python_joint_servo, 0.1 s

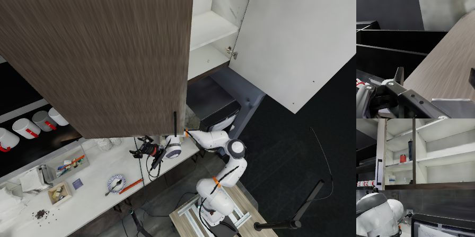R joints -74 72 101 -141 106 120 -56, 456 284 623, 18 59 79, 25 -80 54, 88. Camera -36 291 1530, 47 -30 -83, -53 -85 0
arm.servo_j([-1.296, 1.253, 1.758, -2.469, 1.851, 2.094, -0.983])
arm.gripper.move(0.088)

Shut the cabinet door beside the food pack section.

arm.servo_j([-1.340, 1.215, 1.785, -2.409, 1.836, 2.142, -0.951])
